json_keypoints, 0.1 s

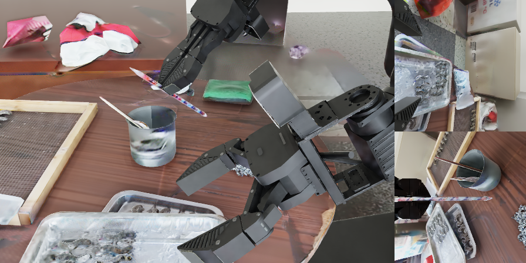R 445 -66 201, 66 25 -70, -45 89 -11, 6. L 486 230 152, 81 -12 -57, -15 -99 0, 108. Camera 530 592 487, -18 -85 -50, -98 20 0
{"right": {"points": [365.7, -95.7, 285.4, 451.1, -77.1, 202.2, 439.6, -54.4, 199.5]}, "left": {"points": [387.8, 244.7, 219.7, 476.1, 166.6, 152.0, 495.0, 293.0, 151.4]}}

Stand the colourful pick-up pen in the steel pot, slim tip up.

{"right": {"points": [389.1, -120.9, 294.3, 486.0, -105.5, 224.5, 479.5, -86.6, 222.6]}}
